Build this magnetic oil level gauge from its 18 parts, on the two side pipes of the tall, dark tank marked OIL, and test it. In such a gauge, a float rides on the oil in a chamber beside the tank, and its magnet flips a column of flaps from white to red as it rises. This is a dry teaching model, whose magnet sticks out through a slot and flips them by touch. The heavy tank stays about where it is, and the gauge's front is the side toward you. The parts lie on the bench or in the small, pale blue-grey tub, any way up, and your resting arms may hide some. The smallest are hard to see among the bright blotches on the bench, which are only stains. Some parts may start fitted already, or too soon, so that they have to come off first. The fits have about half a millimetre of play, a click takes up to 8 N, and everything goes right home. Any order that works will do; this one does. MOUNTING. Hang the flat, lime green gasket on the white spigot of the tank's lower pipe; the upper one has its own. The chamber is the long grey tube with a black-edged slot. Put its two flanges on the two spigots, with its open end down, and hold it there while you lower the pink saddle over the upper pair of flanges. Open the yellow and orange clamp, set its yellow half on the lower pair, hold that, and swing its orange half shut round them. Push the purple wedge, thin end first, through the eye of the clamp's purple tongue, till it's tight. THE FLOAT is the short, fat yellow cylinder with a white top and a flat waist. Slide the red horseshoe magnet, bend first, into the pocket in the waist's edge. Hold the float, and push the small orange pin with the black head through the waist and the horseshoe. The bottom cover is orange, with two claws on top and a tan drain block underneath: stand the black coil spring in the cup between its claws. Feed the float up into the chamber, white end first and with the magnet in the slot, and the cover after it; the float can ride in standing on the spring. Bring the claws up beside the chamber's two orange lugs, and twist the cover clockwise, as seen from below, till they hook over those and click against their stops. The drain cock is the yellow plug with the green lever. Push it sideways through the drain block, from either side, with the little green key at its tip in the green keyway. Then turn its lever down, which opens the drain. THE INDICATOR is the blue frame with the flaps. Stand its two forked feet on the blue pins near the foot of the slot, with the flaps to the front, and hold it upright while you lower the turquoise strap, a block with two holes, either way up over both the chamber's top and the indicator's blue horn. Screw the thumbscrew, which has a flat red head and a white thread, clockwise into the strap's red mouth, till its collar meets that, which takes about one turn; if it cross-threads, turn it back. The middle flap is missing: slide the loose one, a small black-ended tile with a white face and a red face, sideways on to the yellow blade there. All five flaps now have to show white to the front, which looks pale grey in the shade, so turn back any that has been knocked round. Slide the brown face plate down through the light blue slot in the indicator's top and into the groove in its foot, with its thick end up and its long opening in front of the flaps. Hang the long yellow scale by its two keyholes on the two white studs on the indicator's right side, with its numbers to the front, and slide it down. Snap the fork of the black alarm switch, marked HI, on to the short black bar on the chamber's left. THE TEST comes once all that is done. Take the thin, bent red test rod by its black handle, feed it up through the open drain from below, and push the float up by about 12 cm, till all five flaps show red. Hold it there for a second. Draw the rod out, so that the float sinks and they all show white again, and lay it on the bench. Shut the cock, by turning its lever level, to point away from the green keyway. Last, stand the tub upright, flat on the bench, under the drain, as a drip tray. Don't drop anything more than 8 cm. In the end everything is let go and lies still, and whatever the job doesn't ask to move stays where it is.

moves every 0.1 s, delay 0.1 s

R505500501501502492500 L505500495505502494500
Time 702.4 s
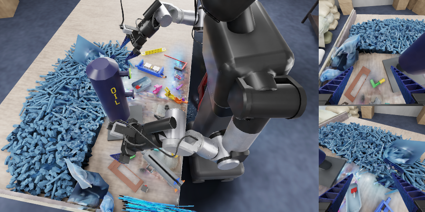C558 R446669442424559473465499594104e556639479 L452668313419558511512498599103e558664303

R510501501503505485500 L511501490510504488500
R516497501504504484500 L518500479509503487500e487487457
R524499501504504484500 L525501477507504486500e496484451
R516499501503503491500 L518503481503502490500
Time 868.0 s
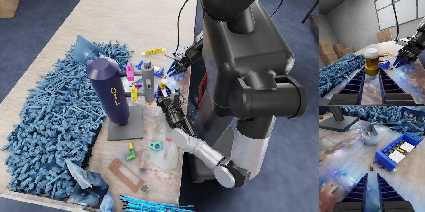C558 R510717447423554465459500591026e599619476 L500682398468488594591525534034e564660287

R495504497
R496504497
R496504498
R496504497500500501500
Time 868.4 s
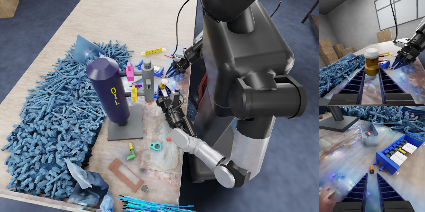C558 R508719446423554465459500591026e598621476 L500682398468488594591525534034e564660287

R497503498
R499502498499500500475
R500501499500500500475
R500500499500500500487
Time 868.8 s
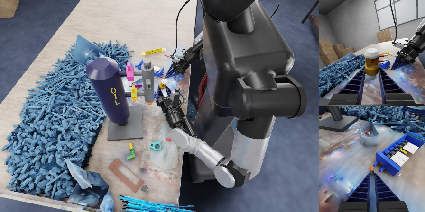C558 R508719445423553465459500591012e598623475 L500682398468488594591525534034e563660286

R500500499500500500491
R500500500500500500491
R500500500500500500491
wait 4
L504502496496507497490
L507504491493514495490
L511503484493518497490
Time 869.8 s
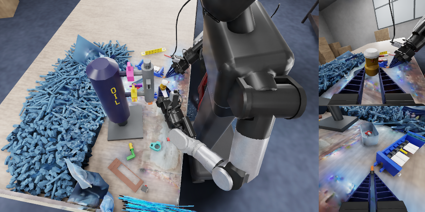C558 R508719445423553465459500591011e598623475 L501683396473492596593522528034e559657283

L517505479493518496490
L518509475492516496490
L517508476494514496490
L513506482496511497490
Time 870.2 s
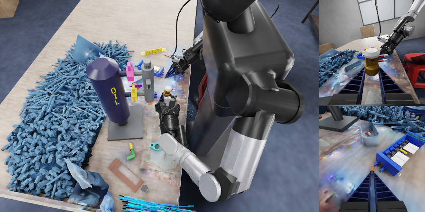C558 R508719445423553465459500591011e598623475 L508686386499504600599517500034e545647272

L510507485496510498490
L510505487496509498490
L507505488496507498490
L507504491497506498490
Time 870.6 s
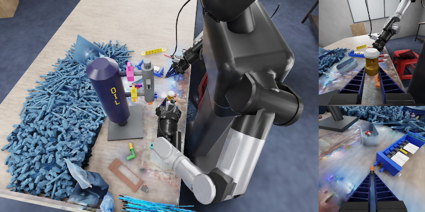C558 R508719445423553465459500591011e598623475 L512688381512509599598513487034e540642269

L506503493498505498490
L504502495498503499490
L503503495497505499490
L505502495497507498490
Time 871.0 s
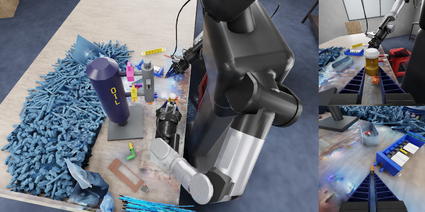C558 R508719445423553465459500591011e598623475 L513689378519512598597511480034e536640269

L503502495497508498490
L504502495497508497490
L503502497497506498490
L502502499498503499490
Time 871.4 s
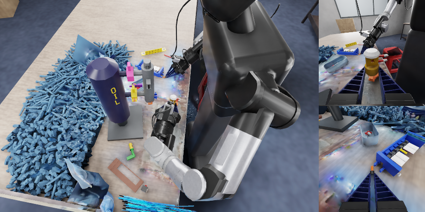C558 R508719445423553465459500591011e598623475 L514690377528515595595507471034e532638270

hold
hold
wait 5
R500489500500499500490
R500478500500498500490
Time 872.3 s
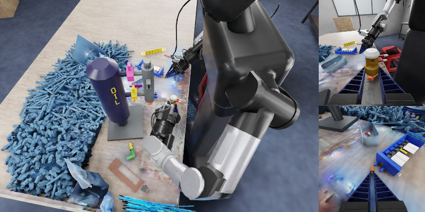C558 R508718445423554465459500591011e597620478 L515690376530516594595506469034e531637271

R500473498500491497490
R500473496500484494490
R499471492500481494490
R500470487500482494490
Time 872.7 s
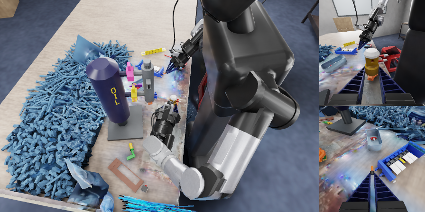C558 R508707444435558452443503582011e587606487 L515690376530516594595506469034e531637271

R502470480499482495490
R502469475498481495490
R503471469497481495490
R504472463496481496490
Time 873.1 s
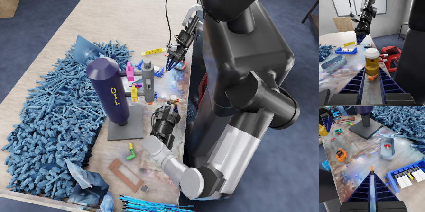C558 R508695434454562436424510564011e568590493 L515690376530516594595506469034e531637271

R505479463496484497490
R505484465496486498490
R504487468496488498490
R504490467496488499490
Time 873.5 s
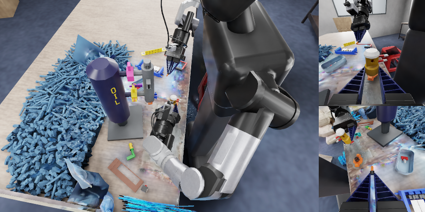C558 R511687420471559424413517546011e555585494 L515690376530516594595506469034e531637271

R504492465496488500490
R503492464495488501490
R503494463495488502490
R504496463495488502490
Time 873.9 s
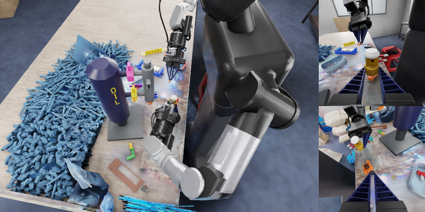C558 R513685406485554417406519529011e551592494 L515690376530516594595506469034e531637271

R504496465495488501490
R503498471495489501491
R502500477496490502491
R502501482496492502490
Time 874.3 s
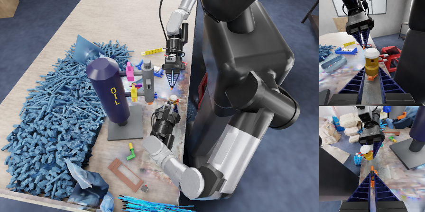C558 R514684393498548412403518513011e546601493 L515690376530516594595506469034e531637271

R501501485497494502490
R501501492499496501490
R501500493499497500490
R500500493499497500490
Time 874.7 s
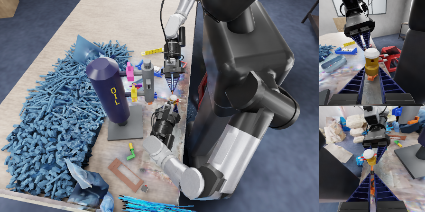C558 R515684388503546411402517506011e543607492 L515690376530516594595506469034e531637271

R501500493
R500500494499498501490
R501500494
R501501495499498500490
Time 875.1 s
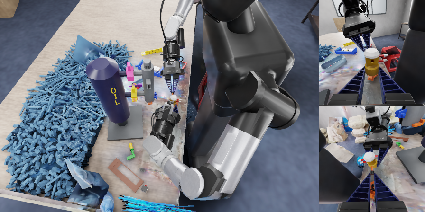C558 R515684385505544410401516503011e542609491 L515690376530516594595506469034e531637271

R501500494499498500490
R500500496
hold
hold
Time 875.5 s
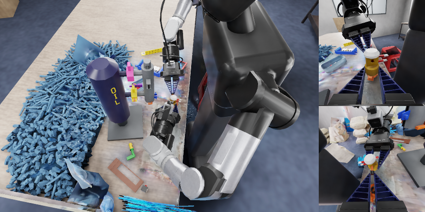C558 R515684384506543410401516501011e541610491 L515690376530516594595506469034e531637271

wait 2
R501501498499500500490
R502501496498501499490
R502500497
hold
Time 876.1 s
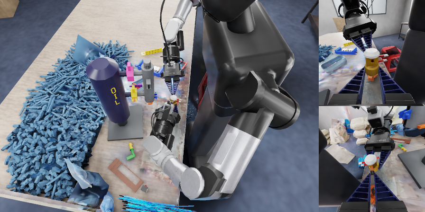C558 R516684383506542409401517501011e541612491 L515690376530516594595506469034e531637271

hold
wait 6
R500499498
R500499496
R500500495
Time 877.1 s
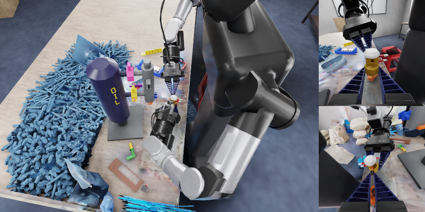C558 R515684382505542409401517502011e541612491 L515690376530516594595506469034e531637271

R500500495
R501499495
R501499495
R500498493
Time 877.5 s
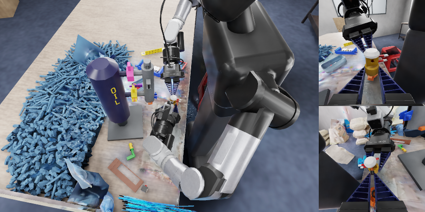C558 R515684381506542409401517502011e540612490 L515690376530516594595506469034e531637271

R500498492
R500498494
R500498494
R500498493
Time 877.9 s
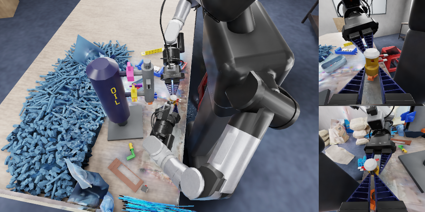C558 R515684379505542409401517502011e539613490 L515690376530516594595506469034e531637271

R500498494
R500498495
R500498494498500500490
R500498495
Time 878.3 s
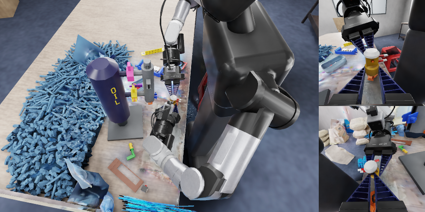C558 R515684377505542409401517502011e538613489 L515690376530516594595506469034e531637271

R500500500500500500490
hold
hold
hold
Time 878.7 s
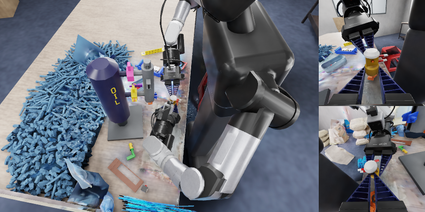C558 R515684377505542409401517502011e538614489 L515690376530516594595506469034e531637271

hold
R500500499 L500499500
R500501500 L500500499
R500501500500500500514
R500500500500500500507
R500500500500500500505
hold
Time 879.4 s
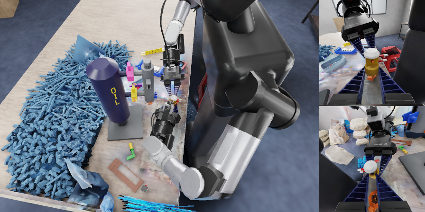C558 R515684377506542409401517502019e538614489 L515690376530516594595506469034e531637271

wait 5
R500501504
R500501507
R501502508
R501501507
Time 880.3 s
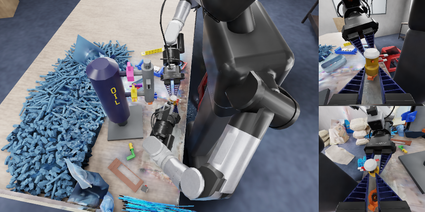C558 R515684379505542409401517502019e539613490 L515690376530516594595506469034e531637271

R500501506
R500501506
R501501507
R501501505
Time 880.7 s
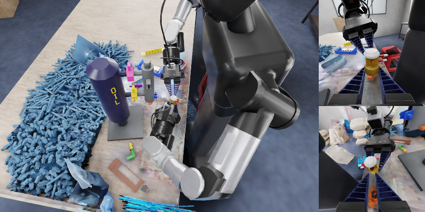C558 R515685381505542409401517502019e541613490 L515690376530516594595506469034e531637271

R500501502500500500482
R500500501500500500482
R500500500500500500494
hold
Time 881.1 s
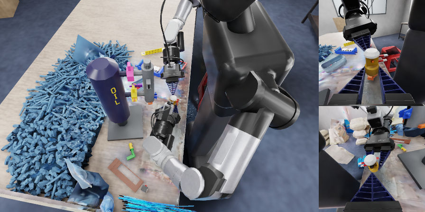C558 R515685382505542409401517502000e541612490 L515690376530516594595506469034e531637271

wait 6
R501499498
R500498495
R500498495
R500499495
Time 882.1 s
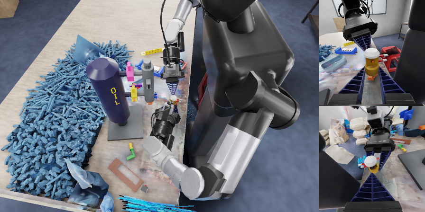C558 R515684381505542409401516502000e540613490 L515690376530516594595506469034e531637271

R500499494
R500499494
R500499495
R500499494
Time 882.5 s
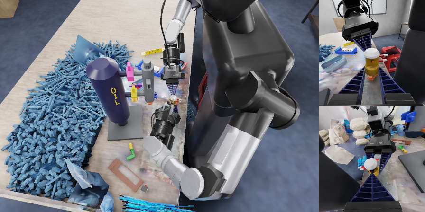C558 R515684379505542409401517502000e539613490 L515690376530516594595506469034e531637271

R500499494
R501498493498500500500
R501497492 L501498502
R500500500500500500500 L500498503
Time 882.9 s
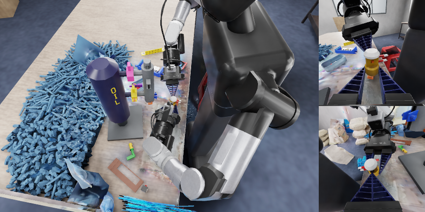C558 R515684377505542409401516502000e538614489 L515691375529517594595506469034e531637270

R500500500 L500498503
L500498503
L500498502
L500498502
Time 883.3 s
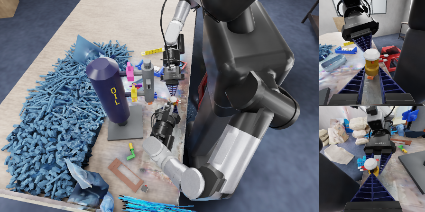C558 R515685378505542410401516502000e538614489 L515691376529516594595506469034e531637270

R501499501 L500498502
R501499504 L500498502
R501499506 L500498502
R500500506499500500500
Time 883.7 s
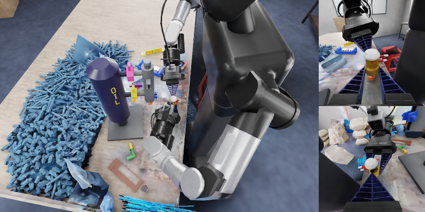C558 R515684379505542409401516502000e539613490 L515690376530516594595506469034e531637271

R500500507
R500501506
R499501504
R499500502
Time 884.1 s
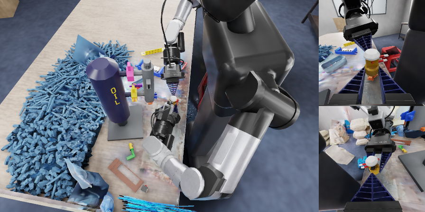C558 R516684381505541409401516502000e541613490 L515690376530516594595506469034e531637271

hold
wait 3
R500499512499503501538
R501499524498505501538
R506508529498509502528
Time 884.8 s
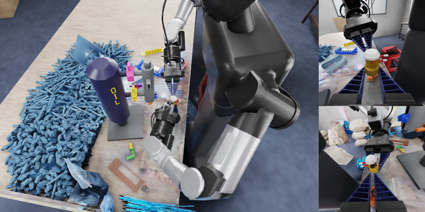C558 R516683385502539408401515505030e547612491 L515690376530516594595506469034e531637271

R509516530497512504509
R511517525497510503500
R511519522497509502500
R512523521496510503500
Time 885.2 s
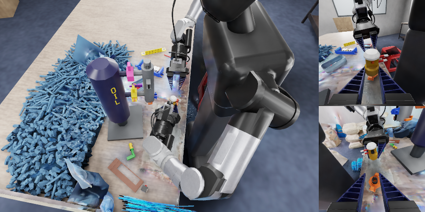C558 R519689395487534407402509517038e561613492 L515690376530516594595506469034e531637271

R514527523497511503500
R508517515499507501500
R508518513498507502500
R510524514496509504500
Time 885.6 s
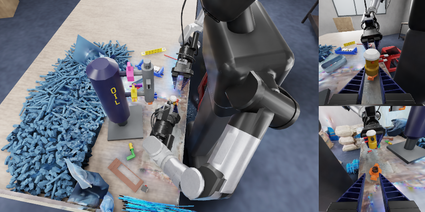C558 R523697402475529408404505528038e574619489 L515690376530516594595506469034e531637271

R514529516497510502500
R507519511498507501500
R504516505498508502500
R502517502497509504500
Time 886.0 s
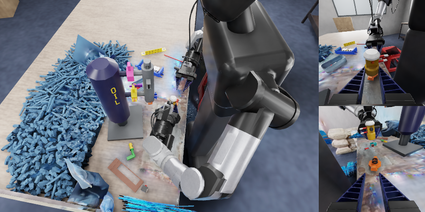C558 R527706406463524410408503539038e583627482 L515690376530516594595506469034e531637271

R504518501497509503500
R501514502498507502500
R499509498498505501500
R497504495499503501500
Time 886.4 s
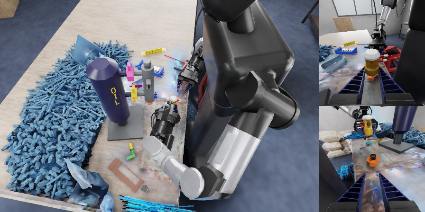C558 R528711406453519414412501548038e588633476 L515690376530516594595506469034e531637271

R496502494
R496502495500501500500
R497502494499501501500
R497502494
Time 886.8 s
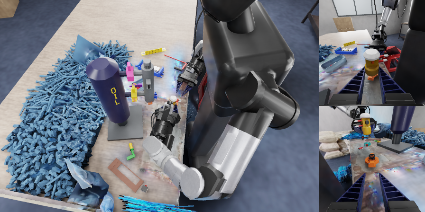C558 R526712404452518414413501549038e589635474 L515690376530516594595506469034e531637271

R498502494499502500500
R499501496
R500501498
hold
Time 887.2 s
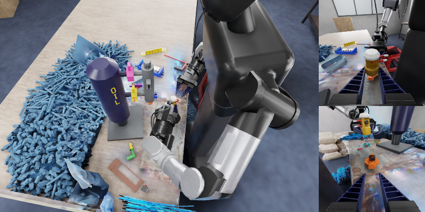C558 R526712403450517415414501551038e589637472 L515690376530516594595506469034e531637271

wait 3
R496502493
R493503488
R493501487
R496500492500499501500
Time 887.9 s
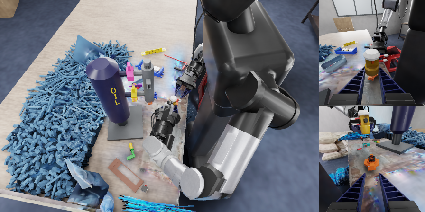C558 R524713400450518415414501551038e589638471 L515690376530516594595506469034e531637271

R497500493
R497501493
R497501493
R497501494
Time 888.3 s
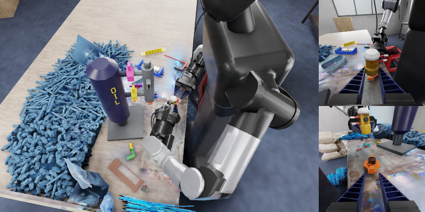C558 R522714397450517415414500550038e588639470 L515690376530516594595506469034e531637271

R497501494
R497500494
R498500495
R499500497500500500462
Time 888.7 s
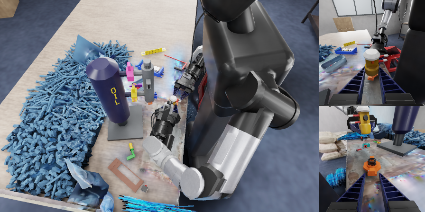C558 R521714395450517415414500550038e587640470 L515690376530516594595506469034e531637271

R500500499500500499462
R500499499500500499476
R501500500500499500477
R501500500500499500477
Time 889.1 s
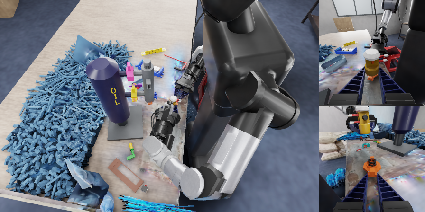C558 R521714395450517415414500550024e587640470 L515690376530516594595506469034e531637271

hold
hold
hold
hold
